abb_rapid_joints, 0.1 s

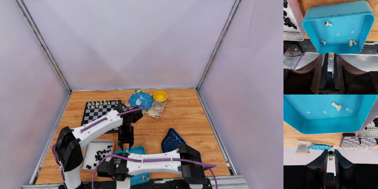R joints 85 108 87 -68 24 -95, 134 44 134, 40 -2 -92, 1 100 -2, 15. L joints -50 107 96 -84 3 -50, 172 48 152, -11 2 -99, 1 -100 -3, 30. Camera -108 -16 886, 67 -4 -74, -4 -100 1
T_ROB_R: MoveAbsJ [84.5,107.8,87.3,-68.3,23.6,-95.4], vmax, fine, tool0;
T_ROB_R: g_MoveTo 14.7;
T_ROB_L: MoveAbsJ [-49.8,107.1,95.8,-83.6,3.3,-50.1], vmax, fine, tool0;
T_ROB_L: g_MoveTo 29.9;

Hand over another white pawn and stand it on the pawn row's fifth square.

T_ROB_R: g_MoveTo 8.8;
T_ROB_L: MoveAbsJ [-50.7,105.6,93.5,-81.2,3.0,-50.7], vmax, fine, tool0;
T_ROB_L: g_MoveTo 29.7;
